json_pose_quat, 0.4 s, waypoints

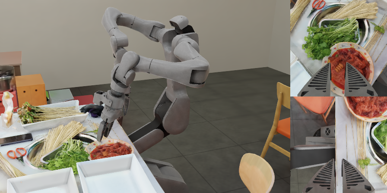R 63 33 117, 0 0 -100, 100 5 0, 21. L 223 319 136, 25 -24 -94, -71 -71 0, 44. Base. Camera 440 1678 831, -28 -90 -34, -96 30 0
{"right": {"position": [0.063, 0.033, 0.117], "rotation": [0.000, 0.690, 0.724, 0.000], "gripper": 0.021}, "left": {"position": [0.223, 0.319, 0.136], "rotation": [0.065, 0.910, -0.377, 0.162], "gripper": 0.044}, "base": [0.000, 0.000, 0.000]}

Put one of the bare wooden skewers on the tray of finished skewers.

{"right": {"position": [0.057, 0.030, 0.076], "rotation": [-0.002, 0.691, 0.723, -0.003]}, "left": {"rotation": [0.065, 0.909, -0.377, 0.162]}}
